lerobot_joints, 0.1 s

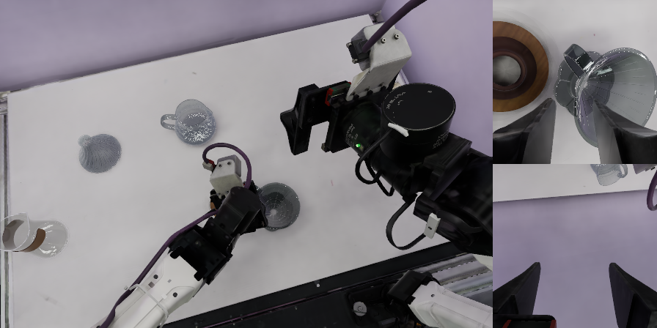R joints 27 72 84 -37 13 17, 340 -160 359, 90 21 -39, -15 97 17, 89. L joints -54 101 61 -9 -11 -50, 266 -51 80, 54 -42 -73, -13 -90 42, 36. Camera 138 -3 781, 31 -8 -95, -25 -97 0
{"right_j1.pos": 27.3, "right_j2.pos": 71.7, "right_j3.pos": 83.7, "right_j4.pos": -37.3, "right_j5.pos": 13.1, "right_j6.pos": 17.0, "right_grip.pos": 100, "left_j1.pos": -54.2, "left_j2.pos": 100.6, "left_j3.pos": 61.4, "left_j4.pos": -9.2, "left_j5.pos": -10.5, "left_j6.pos": -49.7, "left_grip.pos": 40}

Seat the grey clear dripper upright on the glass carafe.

{"right_j1.pos": 27.3, "right_j2.pos": 71.7, "right_j3.pos": 83.7, "right_j4.pos": -37.3, "right_j5.pos": 13.1, "right_j6.pos": 17.0, "right_grip.pos": 100, "left_j1.pos": -54.2, "left_j2.pos": 100.6, "left_j3.pos": 61.4, "left_j4.pos": -9.2, "left_j5.pos": -10.6, "left_j6.pos": -49.7, "left_grip.pos": 35}
